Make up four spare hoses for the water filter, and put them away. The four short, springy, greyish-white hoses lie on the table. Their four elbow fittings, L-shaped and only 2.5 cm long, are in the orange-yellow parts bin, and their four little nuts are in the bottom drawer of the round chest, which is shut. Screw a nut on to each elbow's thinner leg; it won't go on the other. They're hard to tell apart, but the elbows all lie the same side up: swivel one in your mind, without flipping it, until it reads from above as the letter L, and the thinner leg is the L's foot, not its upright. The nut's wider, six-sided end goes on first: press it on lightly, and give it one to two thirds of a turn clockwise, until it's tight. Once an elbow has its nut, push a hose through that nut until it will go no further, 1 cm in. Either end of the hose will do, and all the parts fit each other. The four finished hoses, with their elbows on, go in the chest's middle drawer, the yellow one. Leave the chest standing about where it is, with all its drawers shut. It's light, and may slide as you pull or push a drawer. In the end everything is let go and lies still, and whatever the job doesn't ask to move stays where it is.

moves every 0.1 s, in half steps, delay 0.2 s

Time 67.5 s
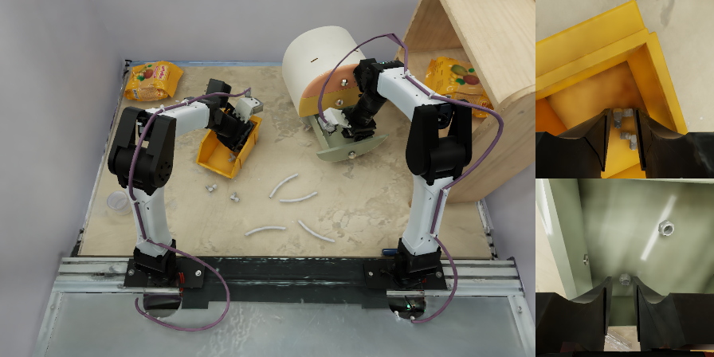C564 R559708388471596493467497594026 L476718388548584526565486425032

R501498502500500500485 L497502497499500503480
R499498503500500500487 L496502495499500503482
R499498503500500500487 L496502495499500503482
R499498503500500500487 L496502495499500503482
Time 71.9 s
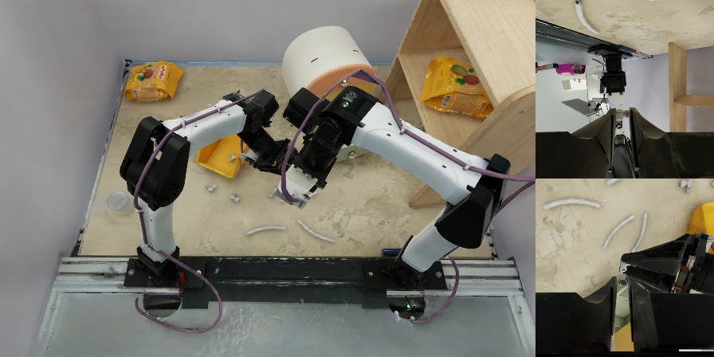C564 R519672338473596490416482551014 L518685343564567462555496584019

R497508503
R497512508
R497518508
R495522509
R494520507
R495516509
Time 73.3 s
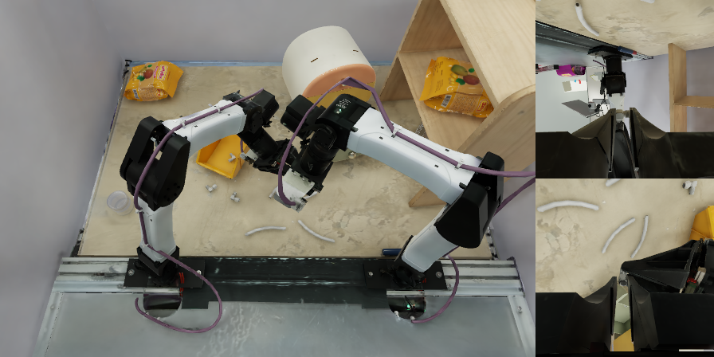C564 R518678339473596489416482551014 L518686344564567462555495584019

R500506504
R500504504
R500504504
R500504504
R500504504
R500504504
R499504503
R499504503
L502496499
L502496499
L502494499
L502494499
L502494499
R499500503499514503490 L502494499
R499500503497526503490 L502494499
R497500503496552506490 L501494497
R495498504493574509490 L503492497
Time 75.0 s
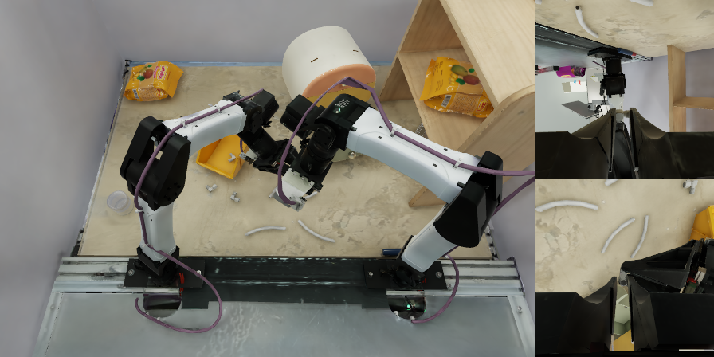C564 R518679339473596490417482553014 L518686344563568463555495584019

R495496504492596512490 L503488497
R495494504491610515490 L503488497
R496494506491618515490 L503488497
R499492509490624513490 L503488497
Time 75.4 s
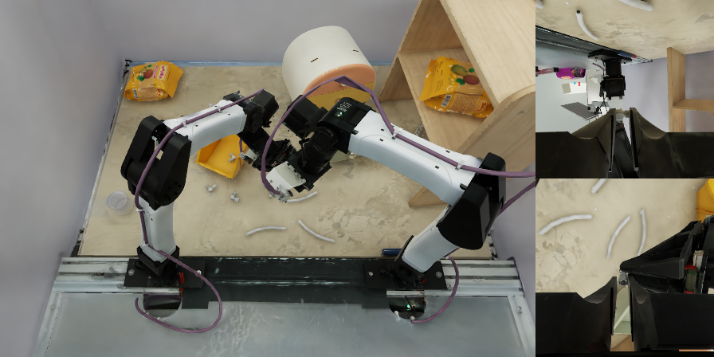C564 R517679340466594497442482580014 L517687344563568463554496584019

R502492510490626513490 L503488497
R504492509490628513490 L503488497
R506492508491628515490 L503488497
R508494508491630515490 L501490497
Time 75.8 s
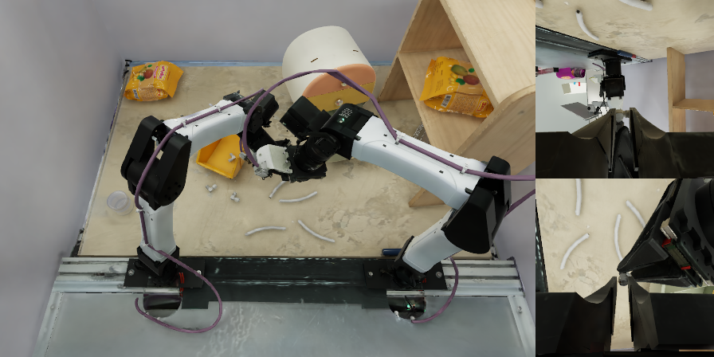C564 R516679341464592512494485599014 L518687344563568463555495584019

R508494508491630515490 L502490499
R509496507491630515490 L502492499
R511498506491630515490 L502494499
R512498508490632513490 L502494499
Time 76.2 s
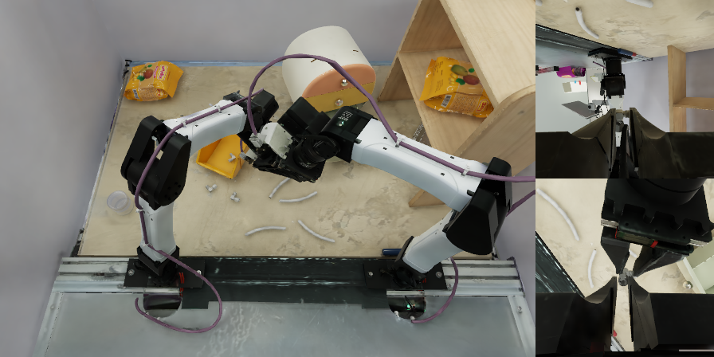C564 R516679342469591527548491587014 L518686344563568462555495583019

R513498505490632513490 L501494502
R513500505489632511490 L501496502
R514500503489632511490 L501496502
R513500501490632513490 L500496500
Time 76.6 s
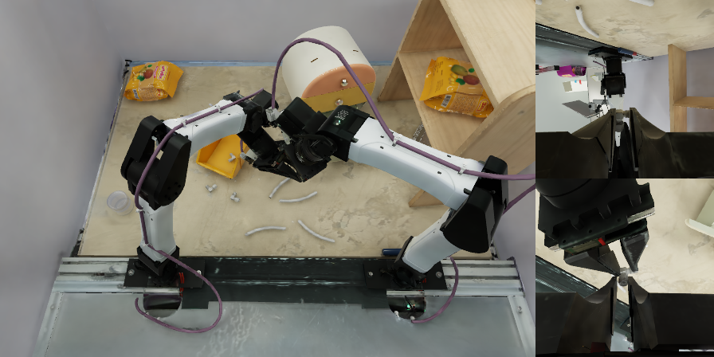C564 R517679343482592536588499547013 L518686344564567462555495583019

R515498500492632512490 L500496500
R514498498492636512490 L501496502
R514498498494624511490 L503496503
R512498497493612509490 L503496503
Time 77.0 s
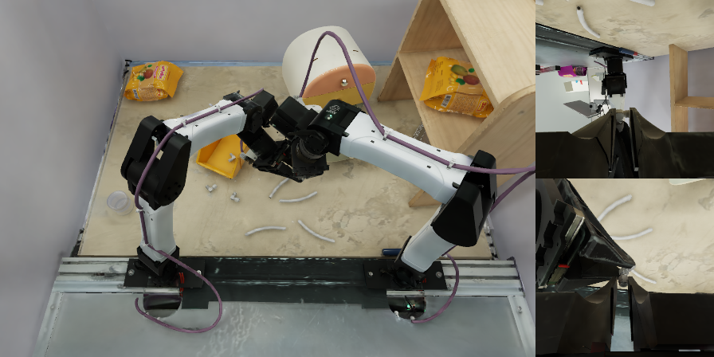C564 R518679344498593536600504494014 L517686344563567462556495583019

R509498496497580508490 L503496503
R506496498500554504490 L502496504
R504496498501532502490 L502496504
R503496497500522500490 L501496502
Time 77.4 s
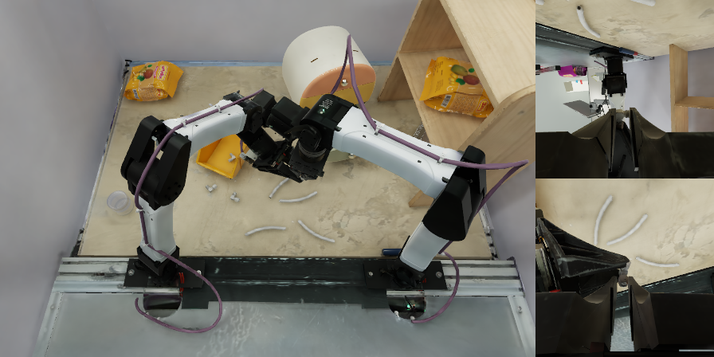C564 R519679343508594532590507456014 L517686344563567462555495583019

R501496497502514499490 L501496502
R501498497502512499490
R501498497501510497490
R501498497501508497490
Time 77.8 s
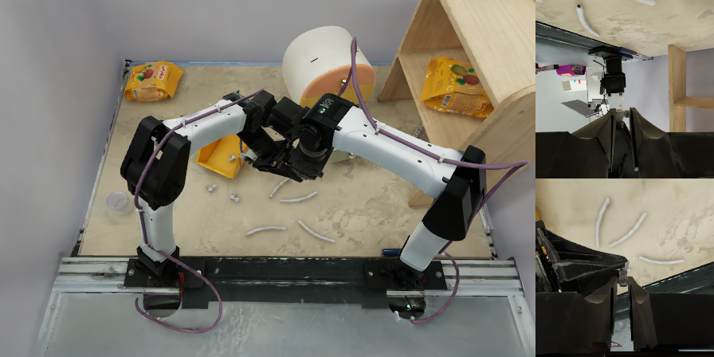C564 R519679343509594532587508451013 L518686344563567462555496584019

R501498497501508497490
R501498497501508497490
R501498497501508497490
R501498497501508497490
R501498497501508497490
R501498497500518500490
R500498496498528501490
R502500495497548503490
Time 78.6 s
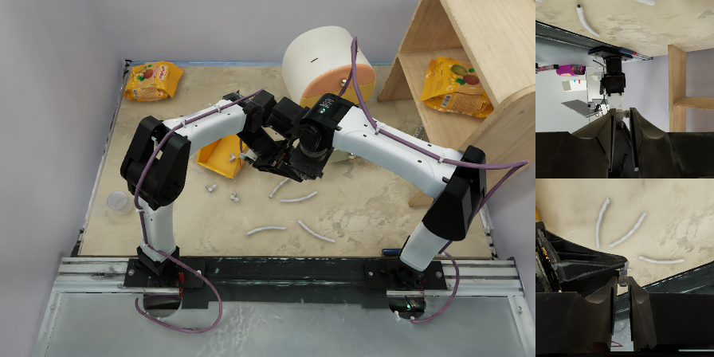C564 R519679343510594532586508450013 L518686344563567462555496584019

R504500494493564505490
R504502494493570505490
R504500494492570508490
R502500495493554505490
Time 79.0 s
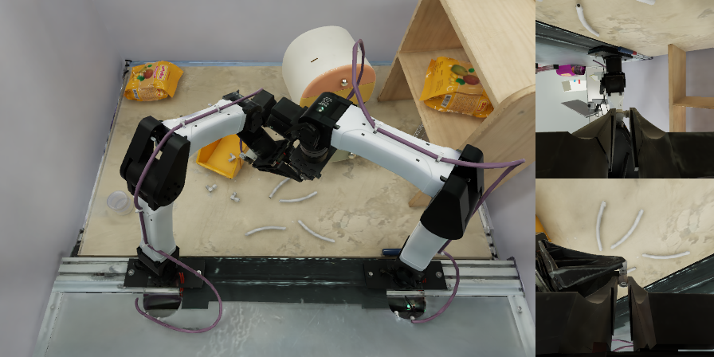C564 R520679343514595528575508434013 L518686344564567462555496584019

R500500496495542504490
R498500496497530503490
R498500496499524503490
R498500496499520503490
